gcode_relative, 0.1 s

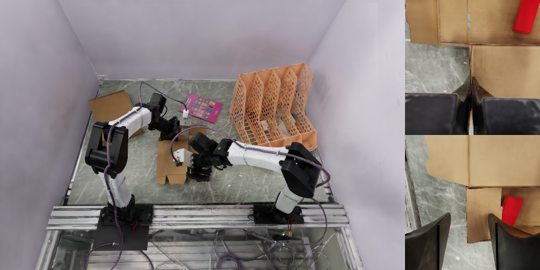R 160 26 66, -2 51 -86, 100 3 -1, 56. L 325 120 72, 0 -67 -74, -100 -2 1, 1. Camera -186 43 943, 52 -4 -85, -1 -100 4

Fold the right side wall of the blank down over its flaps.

T1 G91 G1 X-0.6 Y-0.2 Z-2.6 A0.0 B0.0 C0.0 S56.0
T2 G91 G1 X0.0 Y0.0 Z0.0 A0.0 B0.0 C0.0 S0.0
